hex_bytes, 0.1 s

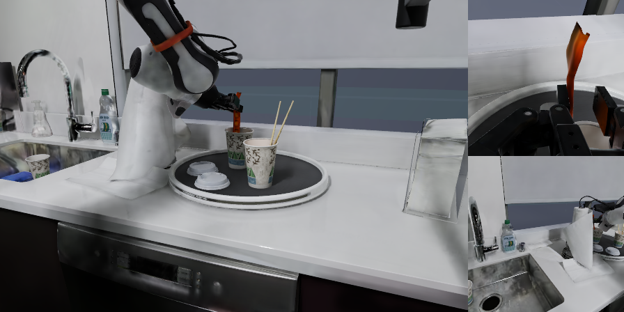R 5 118 942, 66 38 64, 73 -14 -67, 23. Camera 310, 0 27 96, 100 0 0

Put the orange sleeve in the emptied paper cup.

8038027747F4803809A5E
